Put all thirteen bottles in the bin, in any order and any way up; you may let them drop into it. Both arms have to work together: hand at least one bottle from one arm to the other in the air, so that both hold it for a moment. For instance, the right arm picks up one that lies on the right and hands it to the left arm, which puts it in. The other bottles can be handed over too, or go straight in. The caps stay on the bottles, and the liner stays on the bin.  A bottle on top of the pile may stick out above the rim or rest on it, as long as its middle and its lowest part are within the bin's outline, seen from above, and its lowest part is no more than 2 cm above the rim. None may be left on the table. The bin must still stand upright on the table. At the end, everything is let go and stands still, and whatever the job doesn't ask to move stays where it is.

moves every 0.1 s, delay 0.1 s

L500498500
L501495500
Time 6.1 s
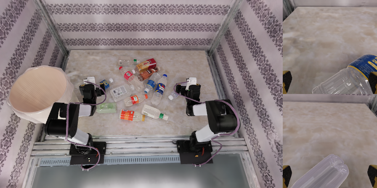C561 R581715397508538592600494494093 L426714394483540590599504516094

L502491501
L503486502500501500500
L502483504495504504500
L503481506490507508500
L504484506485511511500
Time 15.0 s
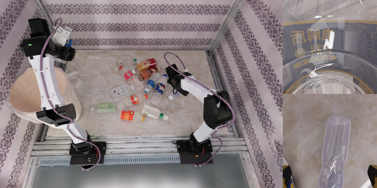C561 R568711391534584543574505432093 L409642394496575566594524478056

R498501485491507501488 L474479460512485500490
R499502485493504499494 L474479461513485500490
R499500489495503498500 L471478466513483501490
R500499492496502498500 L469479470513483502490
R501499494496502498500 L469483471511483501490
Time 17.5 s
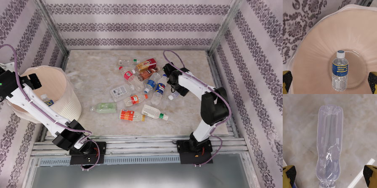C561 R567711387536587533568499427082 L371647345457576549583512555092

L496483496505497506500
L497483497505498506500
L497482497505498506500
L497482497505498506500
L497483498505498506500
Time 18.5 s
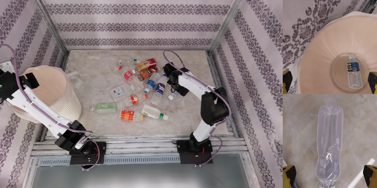C561 R567711387536587533568499427082 L371643344452572550581513558092

L498500501
L499502501
L499503501
L499503501
L499503501
L499503501
L499503501
L499503501
L499503501
R501505502 L499503501
R502511503500502500500 L499502500
R503522505500504500500
R505530507500506500500
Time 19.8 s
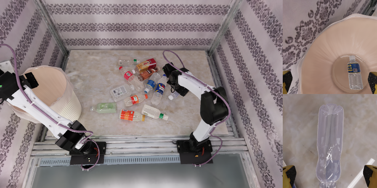C561 R566712387536588532568499427082 L370642344451571551580514558092

R509539507501506500500
R512545506501506500500
R514543505501505500500
R513538507502504501500
R510528507503502501500
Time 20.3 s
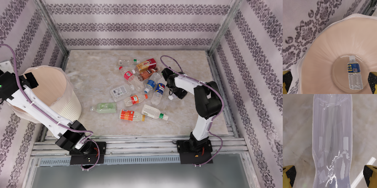C561 R568727390538588529565497424082 L370642344451571551580513558092

R509521505503501501500
R507514503502501501460
R506510500500500500460
R506508498499500500461
R506507496498500499475
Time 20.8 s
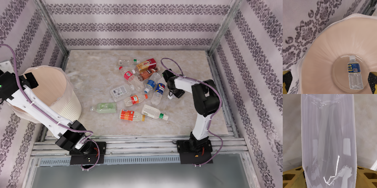C561 R569732392537587532563501423049 L370642344451571551580514558092

R506507496498500499476
R506507495498500499476
R506507495498500499476
R505492495 L509501503501502497500
R504477494 L518501506503504495500
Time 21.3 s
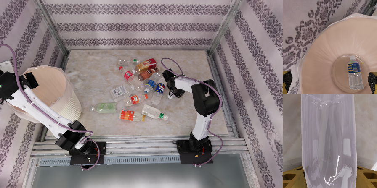C561 R569732393537587532564501423048 L370642344452571551581514558092

R504477494 L518501506503504495500
R499463494501498503490 L526501507503506493500
R492449498505495507490 L535501507504508490500
R488442500508493510490 L539502507504508489500
R478444498510490513490 L544501506505509487500
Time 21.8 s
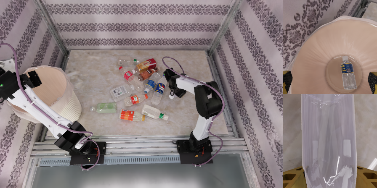C561 R570726391536587532565501424048 L374642348459571556585508552092

R469450495510488515490 L548499505505510486500
R468460493508488514490 L544499503504509487500
R463465488508487515490 L546499504504510487500
R459469484507486515490 L547498504505510487500
R462473485507487514490 L545497503505509488500
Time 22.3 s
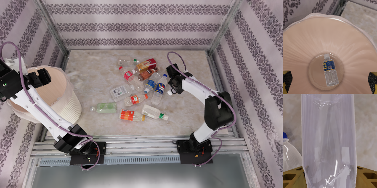C561 R563712390521587545571518431048 L385643352473572564590496543092

R459469488509486516490 L546498502505510488500
R457467489511486517490 L547501503504511487500
R459468491511487517490 L542503503503510487500
R455464492513486518490 L543503503502511485500
R454462492514486519490 L544502503501512484500
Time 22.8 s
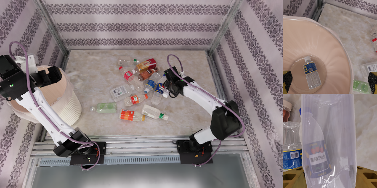C561 R550705384501585553577533445048 L399642357491569572595483527092

R457464493513487518490 L542502501501512485500
R455461493513487519490 L544504501499512484500
R453459493514486520490 L545506502498513483500
R456462492513487520490 L542506501498512484500
R455459491514487521490 L541508501496512483500
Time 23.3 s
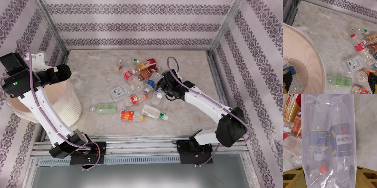C561 R537698380481578560578549461048 L412642362512566574595470511092

R453456491514487522490 L542510501494513482500
R456456491513487521490 L539509501494512483500
R454453491514487522490 L539512501492512482500
R453451489515486523490 L540513501491513482500
R456453489514487522490 L538512500491512483500
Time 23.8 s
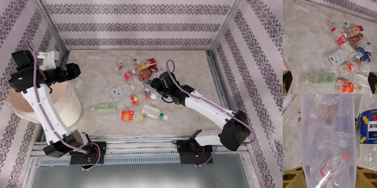C561 R525691377462567563574564476048 L424644365533564569590457497092

R455450488514486523490 L538512501491512483500
R454447488515486524490 L540512501491513482500
R458449488514487523490 L536509501492512484500
R457447486514486524490 L538509504492513484500
R455446486515485525490 L541508506493514483500
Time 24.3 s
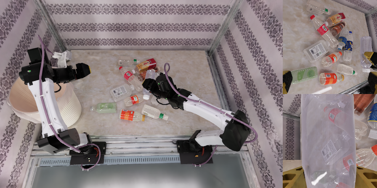C561 R512684374444554563565576493048 L437650368554562557580441487092

R450447483515484526490 L547510507492516482500
R447449481516483526490 L548510509492517481500
R447456482515483525490 L545508509492516482500
R452462483513484523490 L540506507492514484500
R462463485511487521490 L532503504493510487500
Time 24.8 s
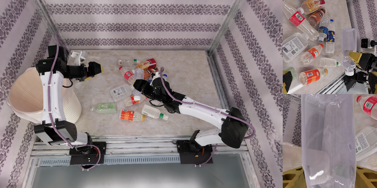C561 R497678369427535559550586511048 L453656373575554538564426479092

R468462485511488519490 L526501501494508489500
R472462485510489518490 L523501500494507490500
R478465487508491516490 L518500498495505492500
R480469486508491514490 L517502498494505492500
R481471486507491514490 L516502497494505493500
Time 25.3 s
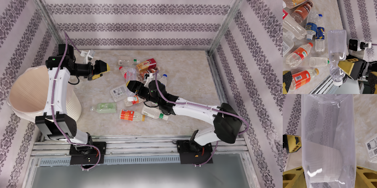C561 R488676368420524556540590519048 L460657375582549529556420476092

R481473485507491513490 L517502498494505493500
R484474486506491512490 L514502497494505494500
R485473486506491512490 L513501497495504495500
R484472486506491512490 L513501497495504495500
R483473485506491512490 L515501496495505495500
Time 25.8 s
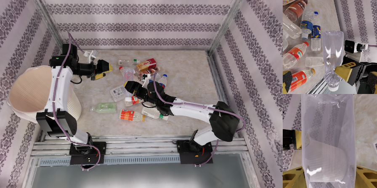C561 R485675367418518554535591524048 L463658376585546525551418476092

R483474484506491512490 L515502497494505495500
R486473485506492511490 L512502496494504495500
R489473486505492511490 L509500496495503496500
R491474487504493510490 L507498495496502496500
R492475487504493509490 L507498494496502496500
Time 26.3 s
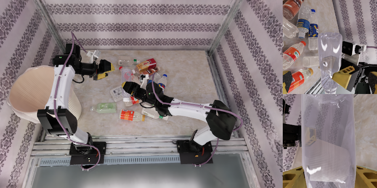C561 R482674366416514552531591526048 L466659377587545522549416476092

R492477488504493508490 L507498494496502497500
R492477488504493508490 L506499494496502497500
R494479489503494508490 L505499495496502497500
R496482492503496506490 L503500496497501498500
R498487496502498504490 L502501497497500499500
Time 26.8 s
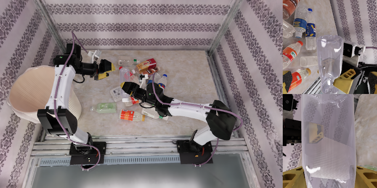C561 R480671364413509548526592529048 L467659376588543520547415476092

R500491498 L501501497
R501493500 L500501497
R502495500 L500501498
R502495500 L500501498
R502495500
